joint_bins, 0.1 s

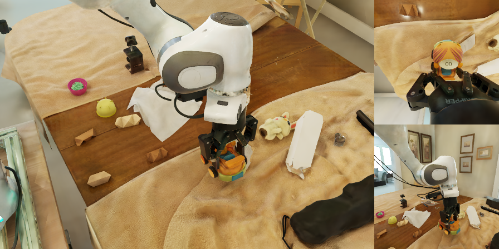R joints -1 17 -17 -125 -8 143 76, 539 -195 102, 0 -15 -99, 100 7 -1, 65. Camera 223 -638 777, 30 63 -72, 90 -43 0

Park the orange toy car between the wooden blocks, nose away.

131 124 127 123 127 126 143 73
